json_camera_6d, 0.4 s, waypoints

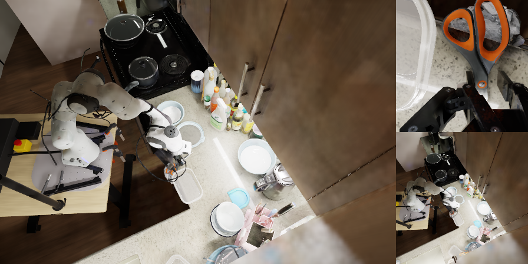R -115 178 1507, 3 53 84, -66 -62 42, 36. Camera 1432, 0 -47 -88
{"arm": {"position": [-0.115, 0.178, 1.507], "rotation": [-0.750, 0.572, -0.333, -0.661, -0.622, 0.419], "gripper": 0.036}}

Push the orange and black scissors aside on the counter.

{"arm": {"position": [-0.111, 0.181, 1.510], "rotation": [-0.750, 0.582, -0.314, -0.659, -0.615, 0.433], "gripper": 0.029}}
